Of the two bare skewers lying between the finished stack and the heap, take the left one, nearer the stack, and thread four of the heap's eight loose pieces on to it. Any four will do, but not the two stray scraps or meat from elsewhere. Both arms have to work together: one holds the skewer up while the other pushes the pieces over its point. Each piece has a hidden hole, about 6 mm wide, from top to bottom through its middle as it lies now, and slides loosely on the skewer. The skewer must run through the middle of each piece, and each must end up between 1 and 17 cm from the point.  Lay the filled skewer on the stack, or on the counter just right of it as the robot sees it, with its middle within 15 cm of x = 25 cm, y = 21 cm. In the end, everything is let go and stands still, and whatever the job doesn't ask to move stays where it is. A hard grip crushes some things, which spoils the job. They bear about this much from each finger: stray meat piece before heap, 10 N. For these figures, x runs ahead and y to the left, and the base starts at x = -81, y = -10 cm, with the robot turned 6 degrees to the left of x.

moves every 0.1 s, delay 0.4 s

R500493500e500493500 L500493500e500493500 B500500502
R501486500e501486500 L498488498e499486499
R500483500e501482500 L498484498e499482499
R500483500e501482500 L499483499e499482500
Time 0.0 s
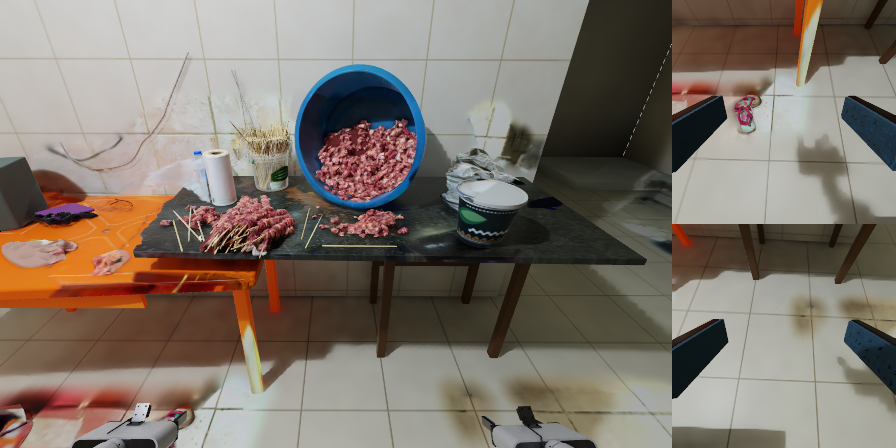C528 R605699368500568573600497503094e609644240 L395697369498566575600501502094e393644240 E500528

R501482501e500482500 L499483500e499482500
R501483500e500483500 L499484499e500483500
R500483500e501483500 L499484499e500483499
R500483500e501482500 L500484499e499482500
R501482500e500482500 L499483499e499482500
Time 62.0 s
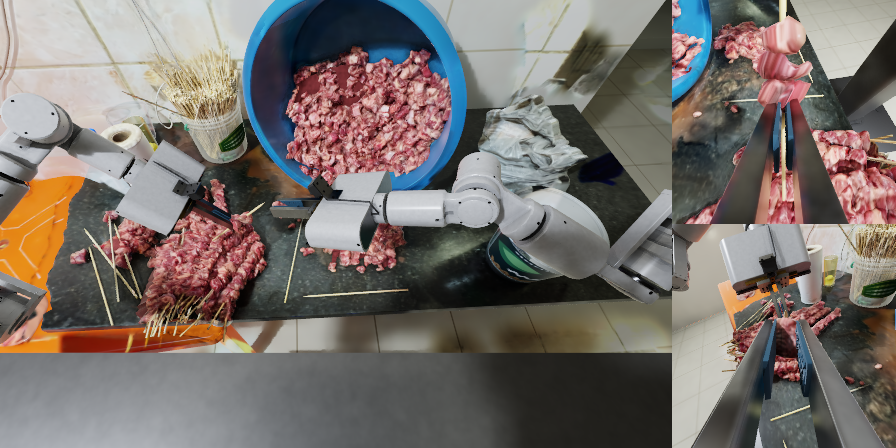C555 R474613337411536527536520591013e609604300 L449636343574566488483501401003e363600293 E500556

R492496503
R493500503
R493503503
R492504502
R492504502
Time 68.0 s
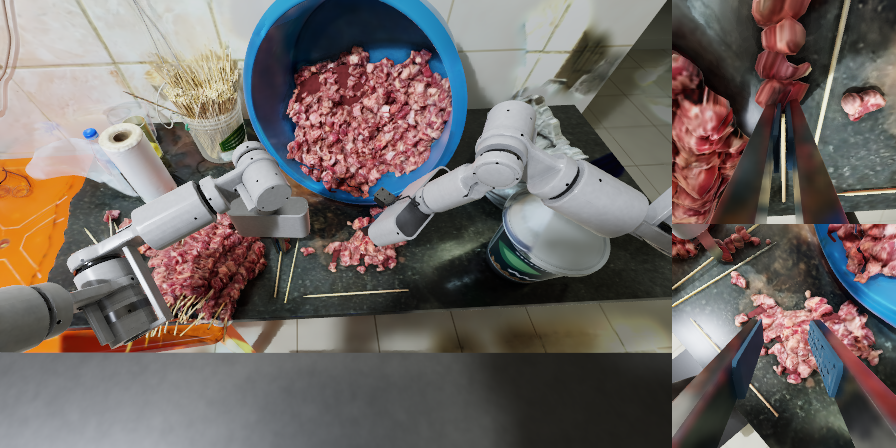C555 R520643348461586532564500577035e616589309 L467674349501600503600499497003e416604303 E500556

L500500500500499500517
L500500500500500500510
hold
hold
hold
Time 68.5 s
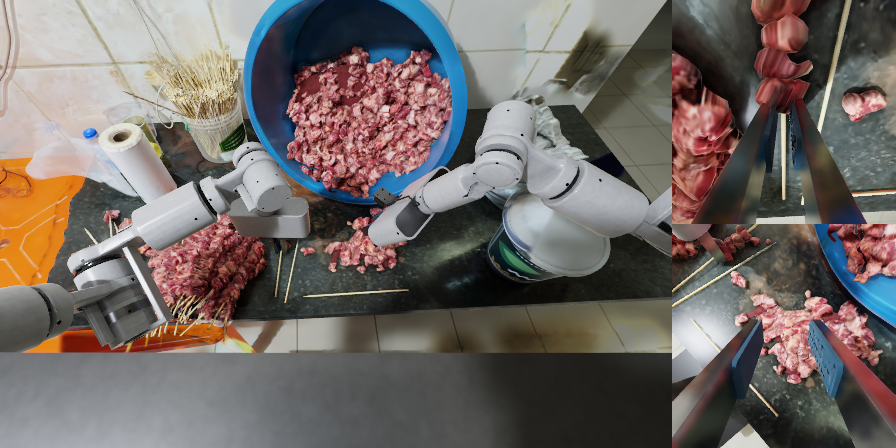C555 R520643348461586532564500577035e616589309 L467674349501600503600499498014e416605303 E500556

L500489500
L500478500
L500469499502500500500
L500463498504500500500
L500458495510500500511
L500455493514500500511
L499465494512500500507
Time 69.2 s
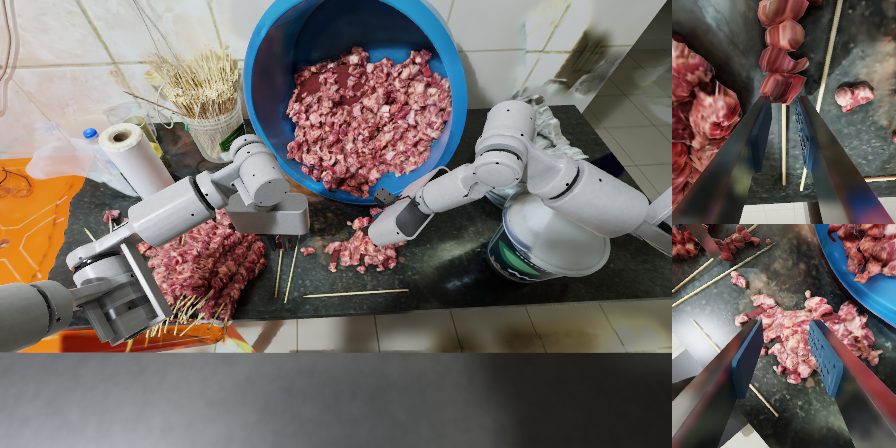C555 R520643348461586532564500577035e616589309 L467668349501600504600499498019e415604304 E500556

L499476496508500501500e506506494
L499489497504500501500e507505495
L501498499
hold
hold
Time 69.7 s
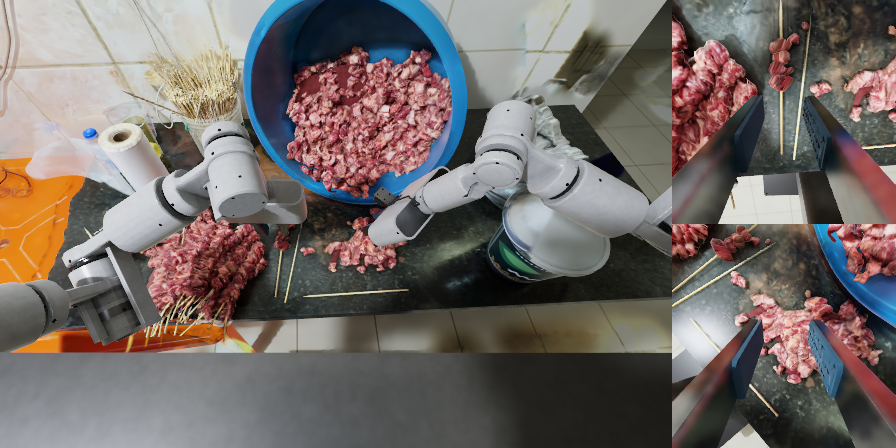C556 R520643348461586532564500577035e616589309 L467647346501597522600499498032e414604304 E500556

hold
hold
hold
hold
hold
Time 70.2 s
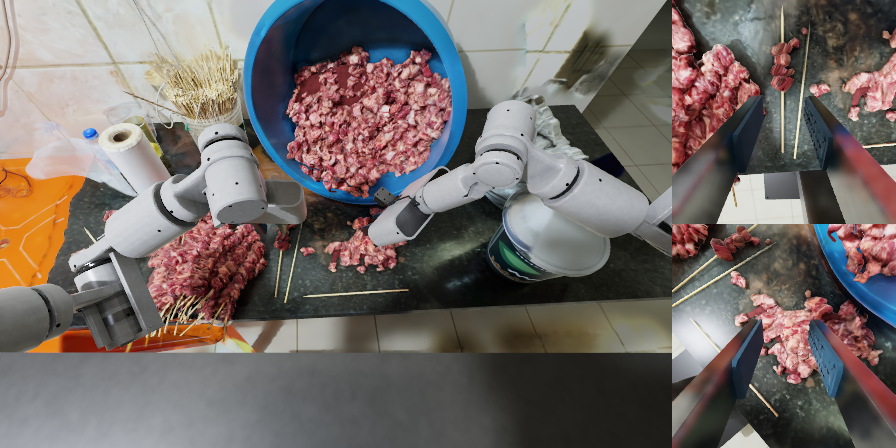C556 R520643348461586532564500577035e616589309 L468645346501597524600500498032e416605303 E500556

hold
hold
hold
hold
hold
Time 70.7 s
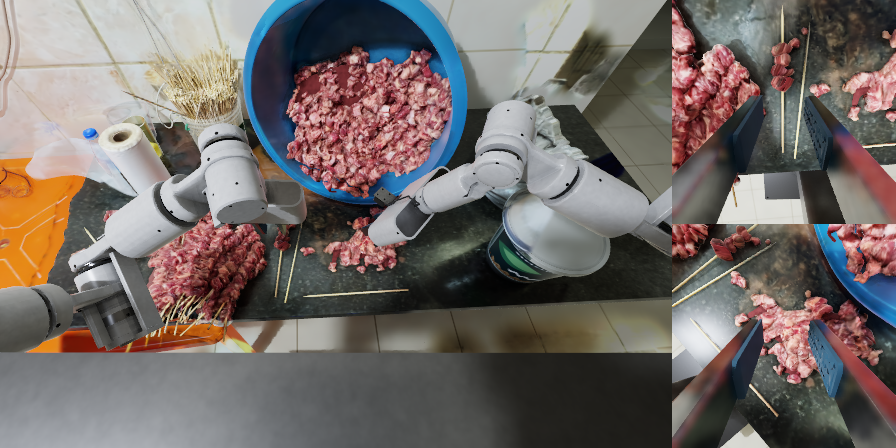C556 R520643348461586532564500577035e616589309 L468645346501597524600500498032e416605303 E500556

hold
hold
hold
hold
hold
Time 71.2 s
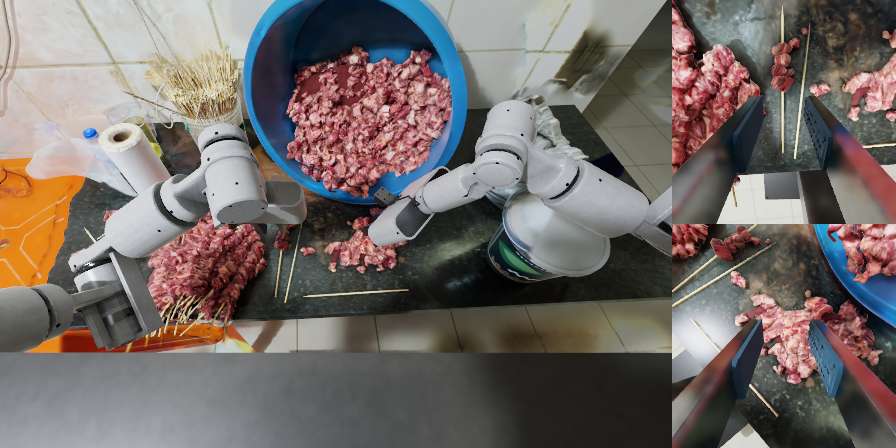C556 R520643348461586532564500577035e616589309 L468645346501597524600500498032e416605303 E500556

done
